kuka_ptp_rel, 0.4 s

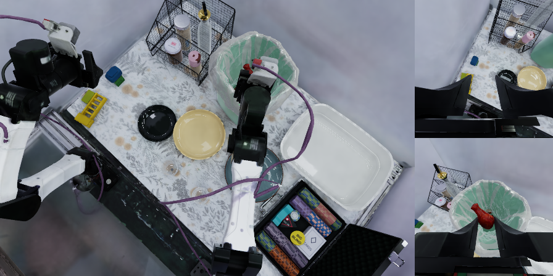R joints 33 119 116 -12 2 3, 528 30 300, 83 48 -27, 50 -87 -2, 39. L joints 24 56 72 -51 1 -1, 247 411 301, 75 33 -57, 40 -91 1, 59. Camera 188 -95 963, 18 16 -97, 66 -75 0

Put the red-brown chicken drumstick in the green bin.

R: PTP_REL {A1 -0.56, A2 10.72, A3 9.69, A4 2.68, A5 -1.13, A6 -0.33}
R: GRIP(17.5)
L: GRIP(59.4)
